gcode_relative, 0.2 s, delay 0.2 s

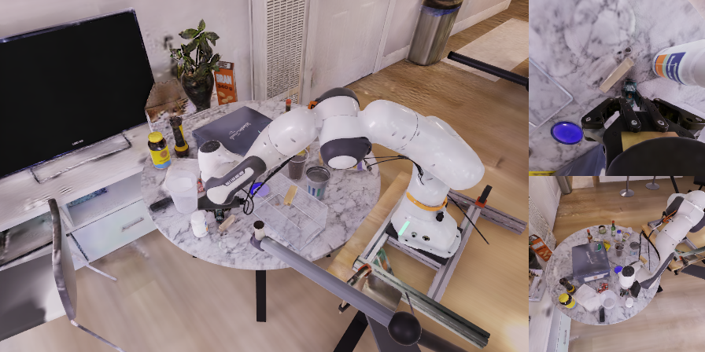R 599 339 15, 0 0 -100, 73 69 0, 26. Camera -80 898 1074, 45 -55 -70, -78 -63 0

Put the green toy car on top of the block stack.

G91 G1 X0.4 Y0.2 Z41.9 A0.0 B-0.1 C0.0 S0.0
